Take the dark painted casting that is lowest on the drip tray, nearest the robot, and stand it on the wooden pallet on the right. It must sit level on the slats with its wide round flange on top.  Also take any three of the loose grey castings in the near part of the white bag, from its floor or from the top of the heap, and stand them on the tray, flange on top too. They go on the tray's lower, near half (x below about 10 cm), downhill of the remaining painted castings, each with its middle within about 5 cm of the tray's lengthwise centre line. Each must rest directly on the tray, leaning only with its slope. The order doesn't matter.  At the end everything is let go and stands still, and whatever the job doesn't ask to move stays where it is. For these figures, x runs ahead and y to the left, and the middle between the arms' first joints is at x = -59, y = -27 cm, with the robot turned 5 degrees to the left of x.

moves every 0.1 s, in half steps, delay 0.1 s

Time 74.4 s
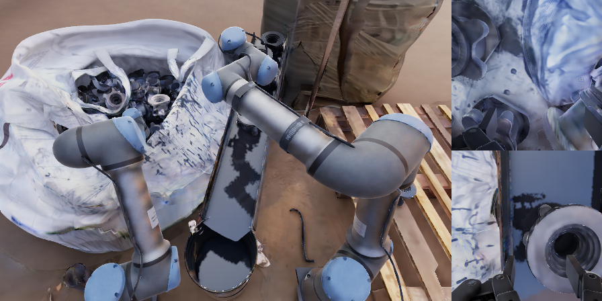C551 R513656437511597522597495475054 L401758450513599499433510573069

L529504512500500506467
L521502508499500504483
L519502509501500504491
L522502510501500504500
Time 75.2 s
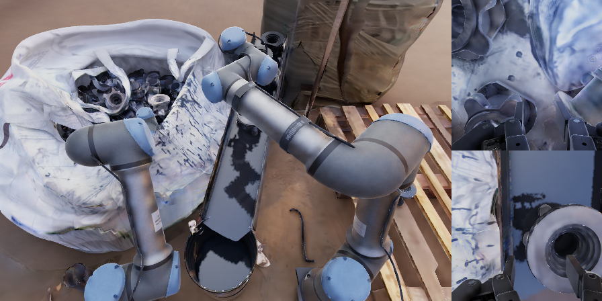C551 R513656437511597522597495475054 L411759454507600499432505573036

L518502509501500502500
L521502508499500504500
L527502513
L524502509501500504500
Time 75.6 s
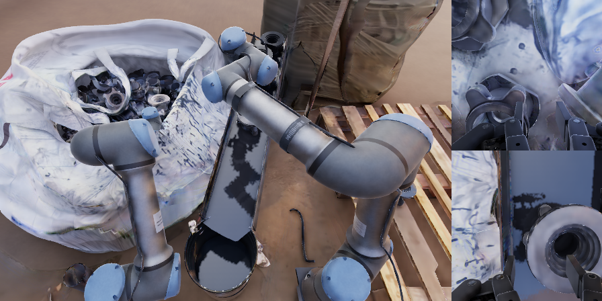C551 R513656437511597522597495475054 L415760455505600499432504573036

L521502508
L519502509501502504500
L517502507
L515500508
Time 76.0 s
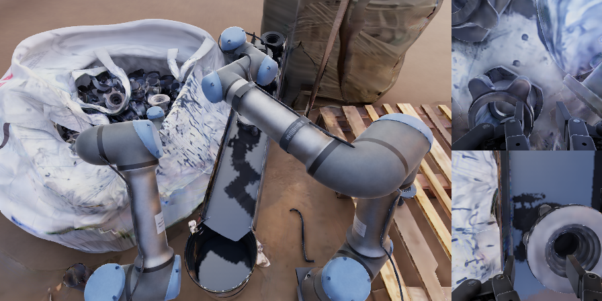C551 R513656437511597522597495475054 L419760456503600500433502574036

L514500506
L515500508
L513500507501500502500
L512500505
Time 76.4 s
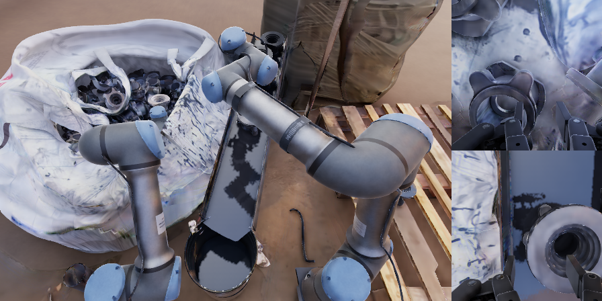C551 R513656437511597522597495475054 L421761457503600500432502574036

L510500505
L510500505
L510498505
L509498503
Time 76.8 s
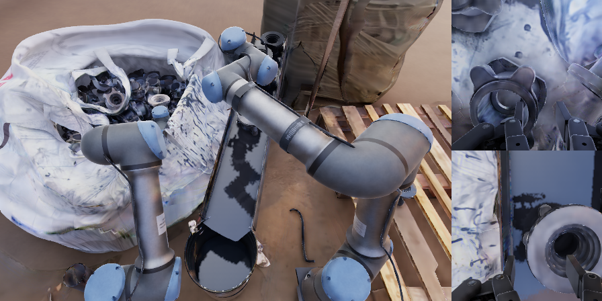C551 R513656437511597522597495475054 L422761458502600500432501574036

L509500503501500502500
L508500504
L508500504
L508498504
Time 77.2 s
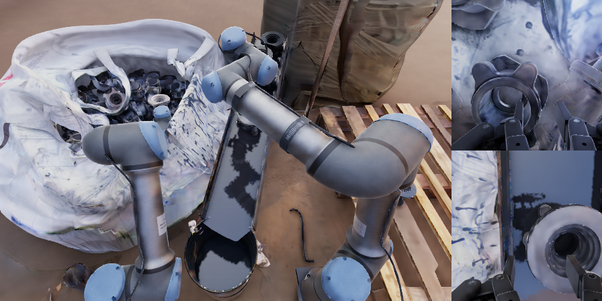C551 R513656437511597522597495475054 L424761458501600500432501574036

L508498504
L508498504
L508500504
L508500504
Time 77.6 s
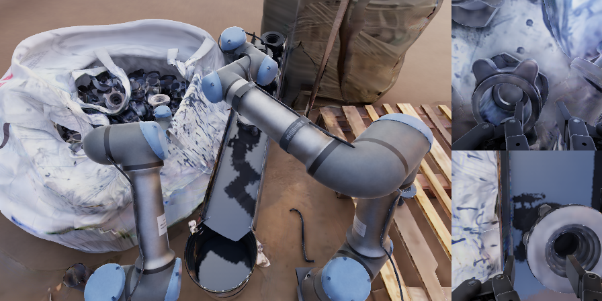C551 R513656437511597522597495475054 L425761458501600500432501574036

L508500504
L508498504501500502500
L508500504
L505498503
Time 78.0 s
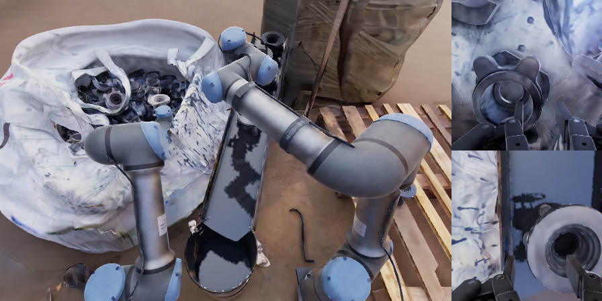C551 R513656437511597522597495475054 L426761459500600500432500573036

L503498503
L503498503
L503498503
L503498501
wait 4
L503506501
L503514501
L503520501
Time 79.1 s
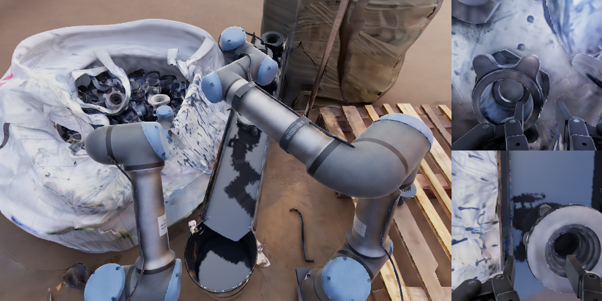C551 R513656437511597522597495475054 L426762459500600500432500573036

L503520501
L504522499
L504522499
L504522499
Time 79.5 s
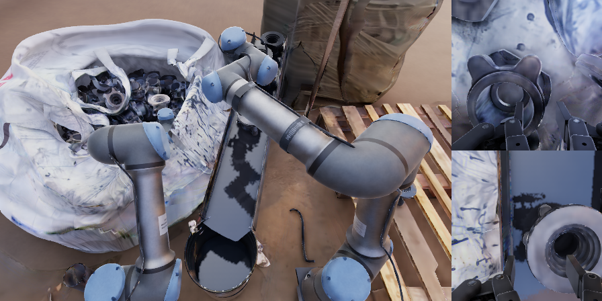C551 R513656437511597522597495475054 L426766459500600500432500574036

L502522499500502500500
L502516499
L502514499
L502516499
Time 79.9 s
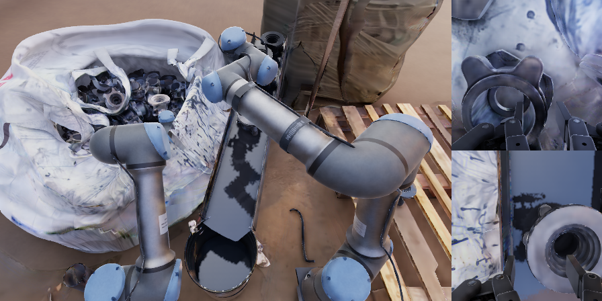C551 R513656437511597522597495475054 L426769459500600500433500574036

L502518499
L502516499
L503512501
L503512501
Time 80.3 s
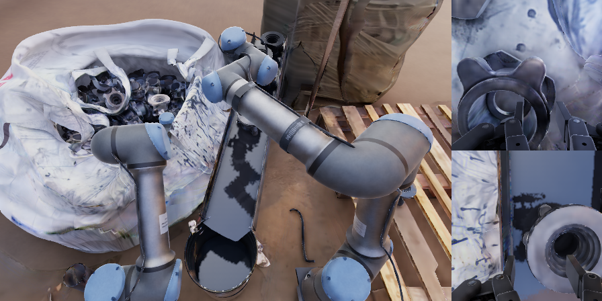C551 R513656437511597522597495475054 L426772459500600500433500574036

L501510502
L501508502
L501508502
L501508502
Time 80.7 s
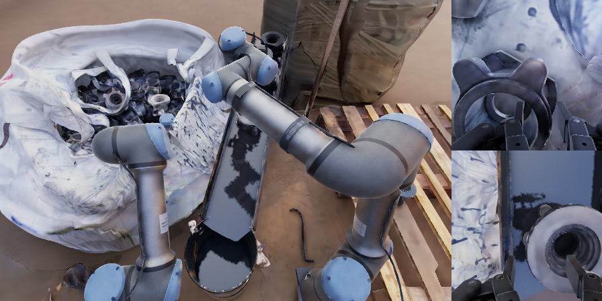C551 R513656437511597522597495475054 L426774459500600500433500574036

L501506502
L500504500
L500504500
L500506500
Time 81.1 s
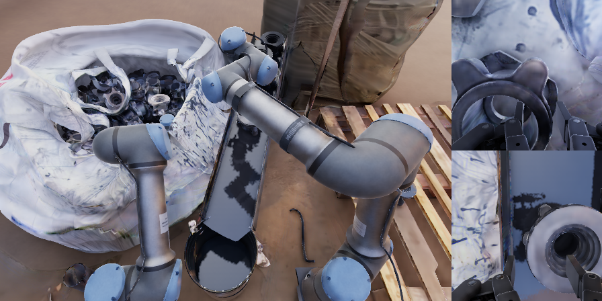C551 R513656437511597522597495475054 L426775459500600500433500574036

L500508500
L500506500
L501506502
L501504502
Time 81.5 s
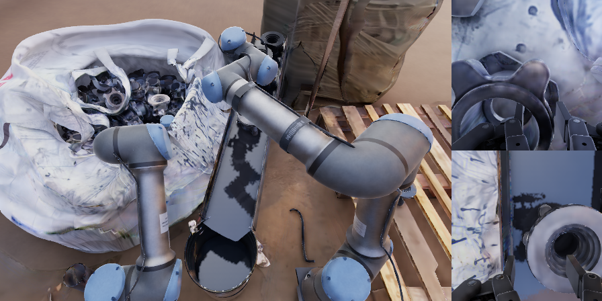C551 R513656437511597522597495475054 L427776459500600500433500574036

L501506502
L501504502
L500506500
hold
